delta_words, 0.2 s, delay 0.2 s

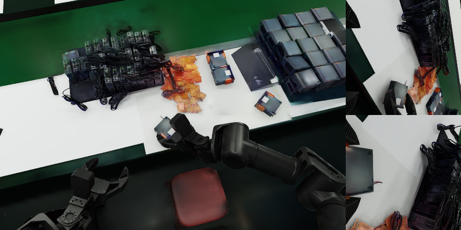R -28 851 298, -58 62 52, 67 0 74, 79. L -196 763 148, 24 56 79, 96 0 -29, 94. Camera 885, 0 92 38, 100 0 0

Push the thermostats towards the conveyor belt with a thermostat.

R left 2 up 4 away 2 tipaway 0 close 18 L right 0 tipaway 0 close 1
